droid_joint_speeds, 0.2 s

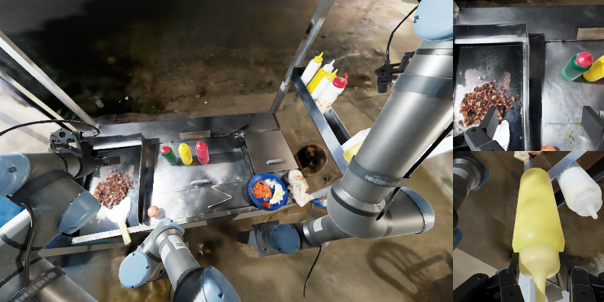R joints -94 -98 -21 -171 68 -49, 241 -563 667, -33 -36 -87, 75 -66 -1, 44. L joints -45 -53 -111 -84 70 40, 374 365 420, 49 1 -87, -1 -100 -1, 88. Camera 67 3 982, 46 -15 -88, -17 -98 8

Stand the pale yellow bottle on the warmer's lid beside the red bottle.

[0.13, -0.05, -0.16, 0.18, 0.05, 0.13, 0.96, 0.00, 0.00, 0.00, 0.00, 0.00, 0.00, 0.00]
